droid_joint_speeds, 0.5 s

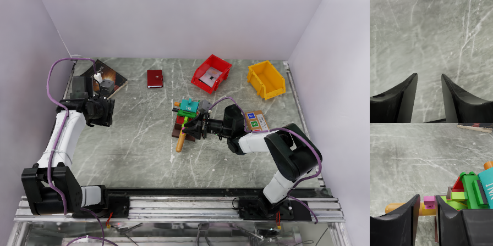R joints 30 96 33 53 -46 -5, 285 -3 121, 23 97 -11, 97 -24 -3, 25. L joints 4 73 60 -45 9 15, 297 303 150, 54 -14 -83, -24 -97 0, 37. Camera -200 28 953, 52 -3 -85, 0 -100 3

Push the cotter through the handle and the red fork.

[0.20, -0.26, 0.41, -1.22, 0.54, -0.13, 1.00, 0.00, 0.00, 0.00, 0.00, 0.00, 0.00, 0.58]
